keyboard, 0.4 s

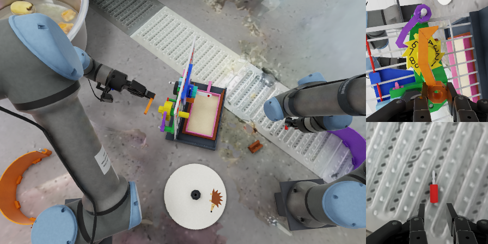R 515 901 315, 8 97 25, 96 0 -30, 28. L -102 797 400, 91 26 -32, -19 95 24, 24. Camera 973, 3 94 34, 100 -3 0

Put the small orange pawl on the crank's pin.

L> d30 r28 w30 k3 q4 l10 x24
